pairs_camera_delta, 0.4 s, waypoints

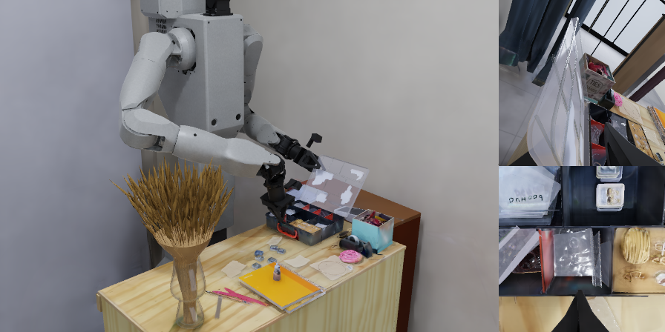R 109 179 1903, 18 84 51, 69 26 -68, 0. L 265 7 2082, 61 43 -66, -61 -28 -74, 37. Base. Camera 884, 0 -94 -34

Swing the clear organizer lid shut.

R: position x=+0 y=+3 z=+1 rotation rx=-0.8 ry=-0.2 rz=+0.5 | L: position x=-28 y=-9 z=-32 rotation rx=+9.6 ry=+9.8 rz=-9.8 grip=-1 | base forward=+0 left=+0 turn_left=+0.1
